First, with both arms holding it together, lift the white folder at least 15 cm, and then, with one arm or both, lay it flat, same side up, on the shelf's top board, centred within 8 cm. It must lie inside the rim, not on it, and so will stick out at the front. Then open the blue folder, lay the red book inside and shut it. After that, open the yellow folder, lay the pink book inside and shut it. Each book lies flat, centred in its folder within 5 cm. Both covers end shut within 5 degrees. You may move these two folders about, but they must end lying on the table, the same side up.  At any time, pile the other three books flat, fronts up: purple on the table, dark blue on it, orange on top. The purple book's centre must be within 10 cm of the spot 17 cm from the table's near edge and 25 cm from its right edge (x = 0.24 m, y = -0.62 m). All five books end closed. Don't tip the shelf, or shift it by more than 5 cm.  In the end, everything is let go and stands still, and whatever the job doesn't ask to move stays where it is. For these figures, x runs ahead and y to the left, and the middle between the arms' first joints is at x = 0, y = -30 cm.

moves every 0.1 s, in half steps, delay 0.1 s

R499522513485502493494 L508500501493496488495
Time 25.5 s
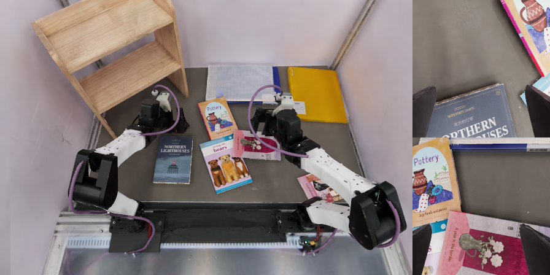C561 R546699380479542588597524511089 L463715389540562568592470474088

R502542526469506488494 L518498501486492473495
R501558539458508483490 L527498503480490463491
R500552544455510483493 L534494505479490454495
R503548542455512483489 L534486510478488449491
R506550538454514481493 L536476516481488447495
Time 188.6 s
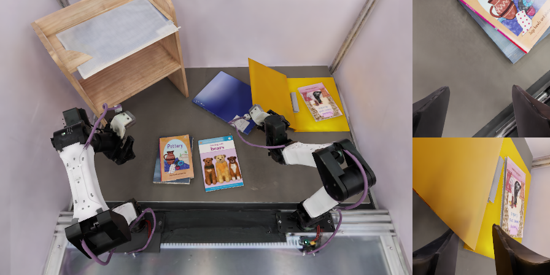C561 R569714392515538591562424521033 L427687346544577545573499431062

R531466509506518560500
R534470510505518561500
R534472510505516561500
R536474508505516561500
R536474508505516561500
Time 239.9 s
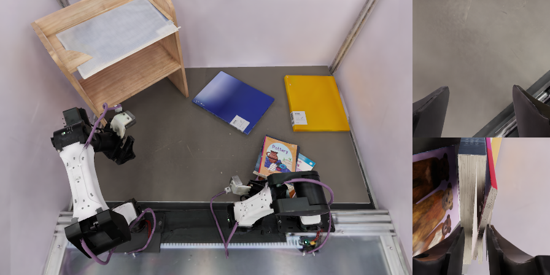C561 R555717328530526592516404522022 L427687347544578545573499431063

R554508485493520480490
R551510485493520480490
R548510485491520481490
R548512485493520483490
R551510485493520483490
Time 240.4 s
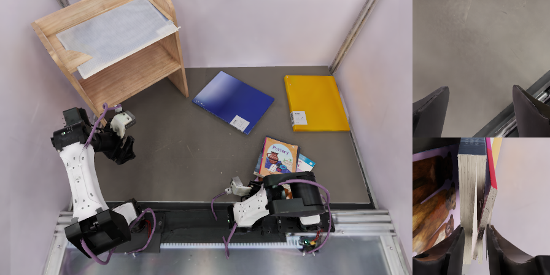C561 R555719328530525592515404522022 L427687347544578545573499431063

R551506485493520480490
R548502485493520483490
R547500486492520486490
R547500486492520486490
R547500486492520486490
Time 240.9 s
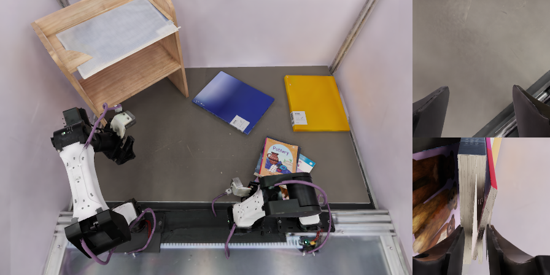C561 R556720328531525592513403521022 L427687347544578545573499431063

R543498484492520486490
R535498484493518488490
R529496486495516489490
R525496489494512492490
R517496493496508495490
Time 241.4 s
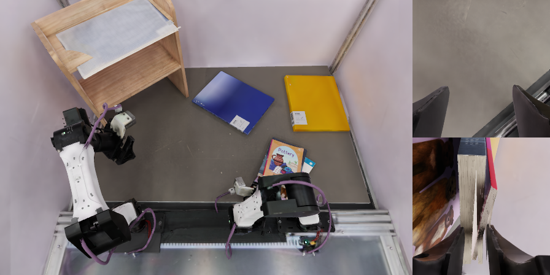C561 R560720327537525589511403523022 L427687347544578545573499431063

R509496496
R503496498
hold
R497498502
R497498502
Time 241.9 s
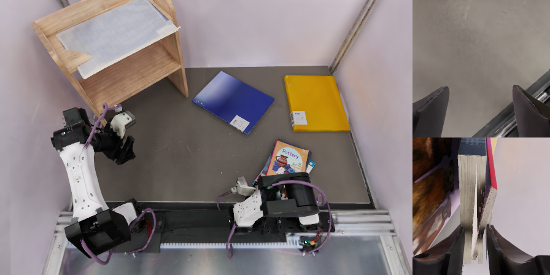C561 R562720326541526588510403524022 L427687347544578545573499431063

R497498502
R496498501
R497498502
R497498502
R497498502
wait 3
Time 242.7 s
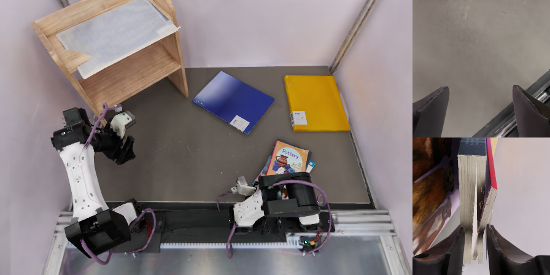C561 R562720326541526588510403524022 L427687347544578545573499431063

R497508502496498501490
R498518504492498503490
R498526504489498505514
R498536504486498508505
R496546501484500512517
R490556500483500517508
R487560499483500520521
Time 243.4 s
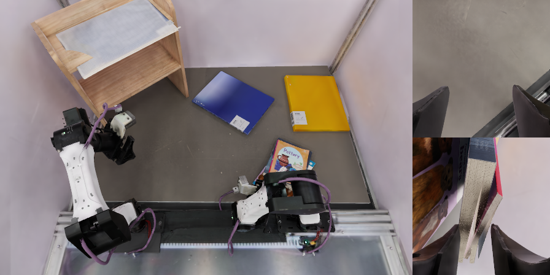C561 R563720327541529587506405529035 L427687347544578545573499431063

R486564498482502523514
R478556484485502521509
R472548471490502520500
R468538459491504519500
R465534452493504518500
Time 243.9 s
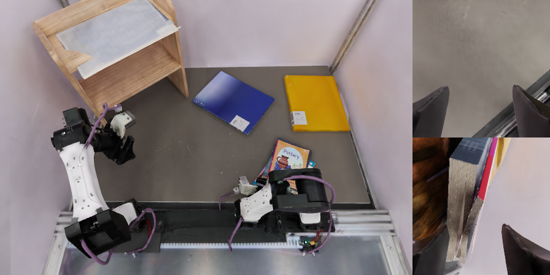C561 R563724326539535585507406535052 L427687347544578545573499431063

R469504458481508524500
R480478465468510528500
R484458472456512535500
R481444477450510537500
R480470480461508524500
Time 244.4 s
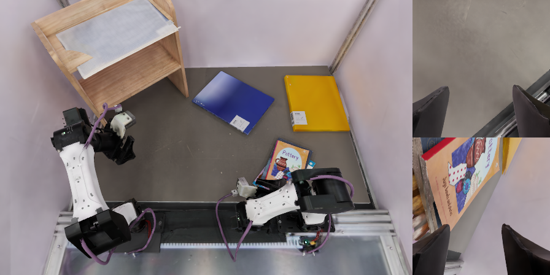C561 R561716323535547581516412544052 L427687347544578545573499431063

R481500481471504511500
R479524481481502504500
R473534483484502509500
R468536484487504517500
R467536485490504520500
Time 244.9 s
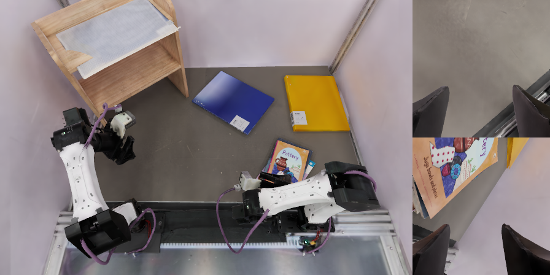C561 R563710322537555575515417554052 L427687347544578545573499431063

R465534486493504520500
R466530490494504522500
R468524494497502520500
R473518497499502518500
R480514500499500513500
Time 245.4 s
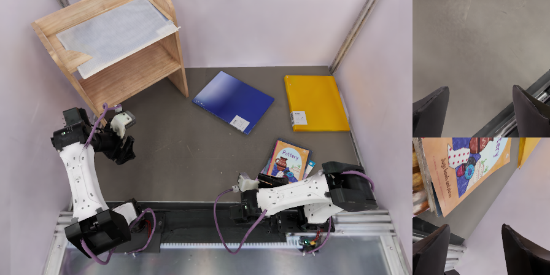C561 R561713320536560572520420556052 L427687347544578545573499431063

R487508499501500509500
R494504502
hold
hold
R501496502
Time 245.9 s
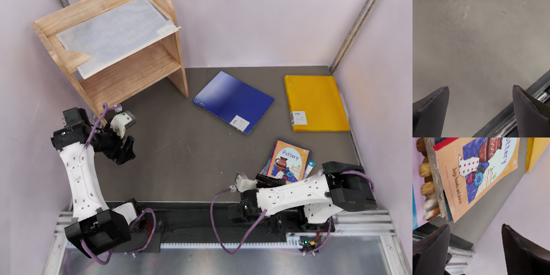C561 R558715320533562571525421557052 L427687347544578545573499431063

R503496500
R503496500
R503496500
R503496500
R503496500
R503498500
R501498502
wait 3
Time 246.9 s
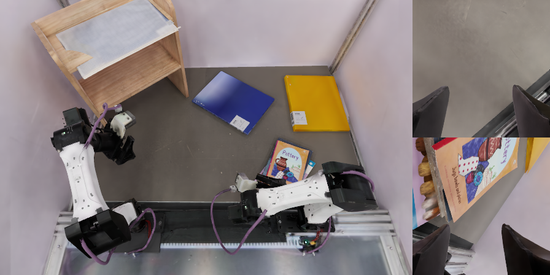C561 R559715320533561571524421556052 L427687347544578545573499431063

hold
hold
hold
hold
hold
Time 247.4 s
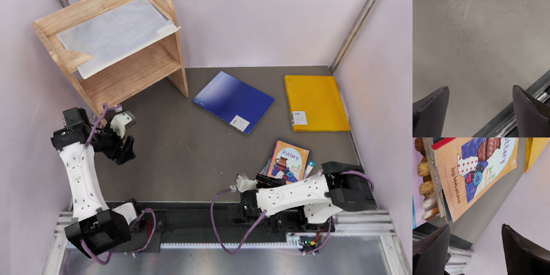C561 R559714320534561572524421556052 L427687347544578545573499431063

hold
hold
hold
hold
hold
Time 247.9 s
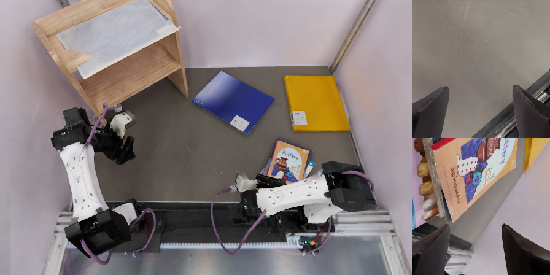C561 R559714320533561572524421556052 L427687347544578545573499431063

done
